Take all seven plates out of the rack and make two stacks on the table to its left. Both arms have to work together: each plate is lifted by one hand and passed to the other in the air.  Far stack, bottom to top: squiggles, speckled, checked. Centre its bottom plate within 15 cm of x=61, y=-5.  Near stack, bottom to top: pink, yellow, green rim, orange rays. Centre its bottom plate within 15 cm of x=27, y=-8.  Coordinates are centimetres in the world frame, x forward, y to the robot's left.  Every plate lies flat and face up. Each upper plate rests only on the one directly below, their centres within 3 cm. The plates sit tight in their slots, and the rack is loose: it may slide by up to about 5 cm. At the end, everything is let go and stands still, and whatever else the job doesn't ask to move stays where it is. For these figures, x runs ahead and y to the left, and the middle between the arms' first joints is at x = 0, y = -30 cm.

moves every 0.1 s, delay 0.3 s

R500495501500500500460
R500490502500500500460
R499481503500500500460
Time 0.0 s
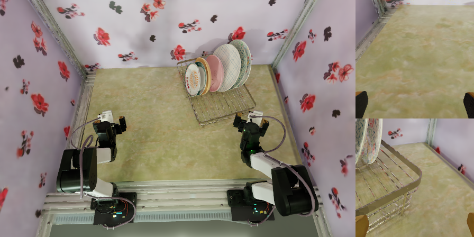C562 R586717369534530589594492467093 L411728373476541588597507524093

R499468505502500500466
R499457505503500500475
R500456502503500500492
R500459497
R500463493
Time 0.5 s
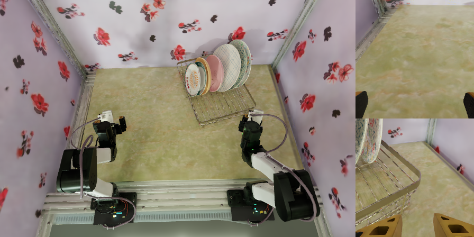C562 R586714369534531589594491467024 L411728373476541588597507524093

R500463499497498500500
R500462505496497501500
R498466519494494501500
R497471529493491501500
R496485523493492501500
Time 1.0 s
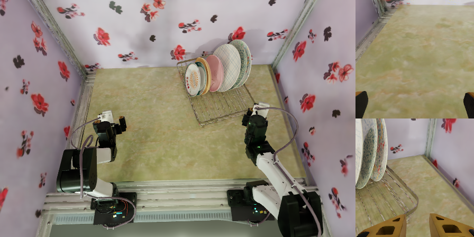C562 R586698369533529590594493467020 L411728373476541588597507524093

R495489525493490501500
R494486528493488502500
R497479538494487502500
R497475540495486503500
R498478538495485503500
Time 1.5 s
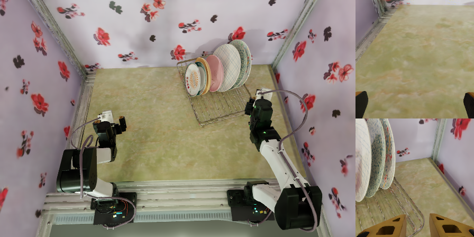C562 R586690378527536589596493474020 L411728373476541588597507524093

R498482537495485504500
R500485536495484504500
R500486535495484505500
R503487533496484505500
R504487531497484505500
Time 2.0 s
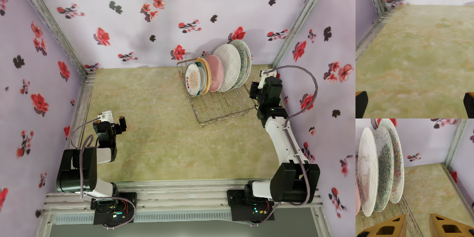C562 R588683394514543589599496486020 L411728373476541588597507524093

R505490529497484506500
R506491529497484506500
R504494527498485506500
R502495524498485506500
R497497514499488504500
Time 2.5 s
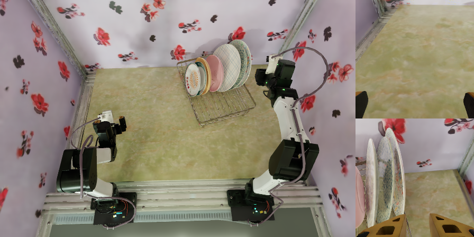C562 R593680408498548588600503500020 L411728373476541588597507524093

R490498512499490503500
R486499510500491502500
R486497512501492501500
R488498512501493501500
R487498510501493501500
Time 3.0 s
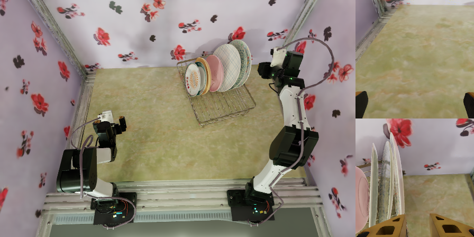C562 R595680416487550586599509510020 L411728373476541588597507524093

R485496510501494501500
R483496509502494500500
R483496509502494500500
R485496508502494500500
R489496507502495500500
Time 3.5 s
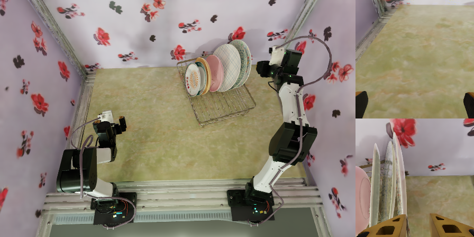C562 R594682419483551585598511513020 L411728373476541588597507524093

R491494506502496500500
R491493506502496500500
R491492506503496500500
R492493505502496500500
R493495504502497500500
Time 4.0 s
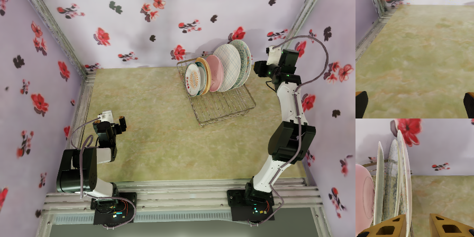C562 R592683420481551584598512515020 L411728373476541588597507524093

R495497502
R498499501
hold
hold
hold
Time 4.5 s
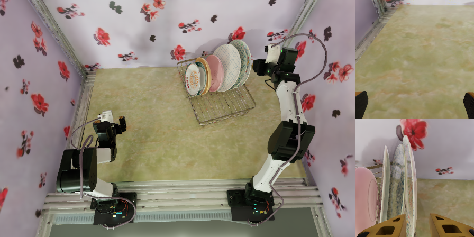C562 R590681421479549584598511518020 L411728373476541588597507524093

hold
R500502504497499499500
R498504507495498498500
R497507509491498498500
R495514506488497498500
R494518505486498498500
R494523504486498498500
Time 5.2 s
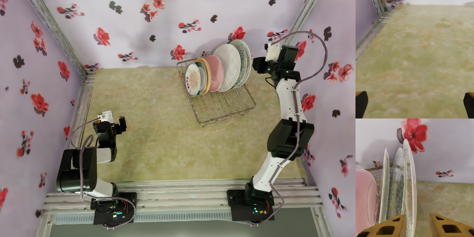C562 R589680424478550584598510520020 L411728373476541588597507524093

R495524503488499498500
R497524503490500498500
R498522503492502499500
R500519505494502499500
R502514502495503498500
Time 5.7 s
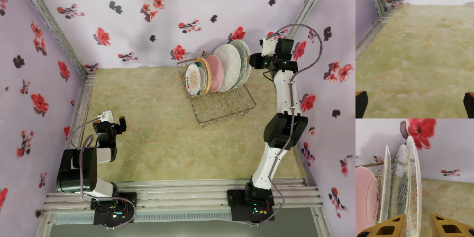C562 R586683429475557578597510524020 L411728373476541588597507524093

R503512503496503498500
R504510503497504498500
R504511504497503498500
R504510503497504498500
R505510504497504498500
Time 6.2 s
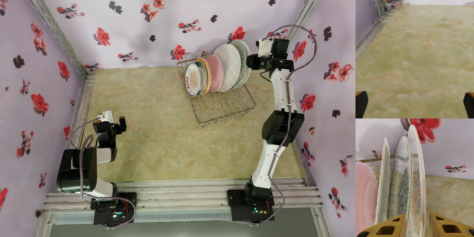C562 R585687431474560576596511525020 L411728373476541588597507524093

R505510505497504498500
R505509504497503499500
R505510502497503499500
R504511499496503499500
R504511498496503499500
